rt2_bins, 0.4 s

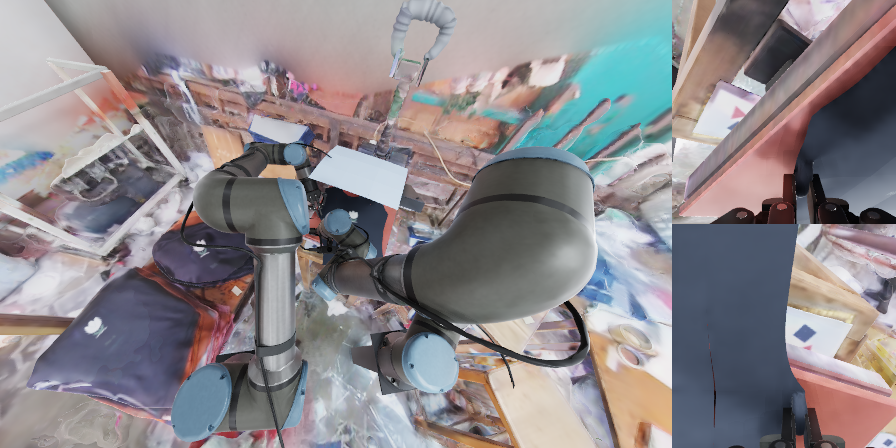R 482 -31 24, 39 14 -91, 2 99 16, 9. L 595 -28 29, -59 -28 -75, 22 -96 18, 11. Camera 53 5 747, 55 -12 -83, -12 -99 7

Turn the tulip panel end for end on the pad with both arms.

0 112 120 128 115 128 149 255 111 131 128 128 128 141 255
